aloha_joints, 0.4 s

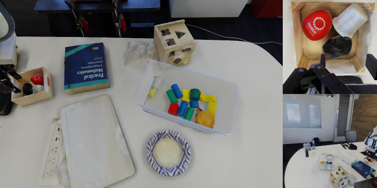R joints -13 51 -13 -104 24 154 27, 562 -279 92, 2 2 -100, 95 33 3, 64. Camera 868 215 598, -45 -2 -89, 0 100 -2
[-0.235, 0.890, -0.220, -1.810, 0.415, 2.690, 0.472, 0.73]

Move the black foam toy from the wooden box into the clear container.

[-0.274, 1.007, -0.184, -1.736, 0.422, 2.739, 0.454, 0.74]
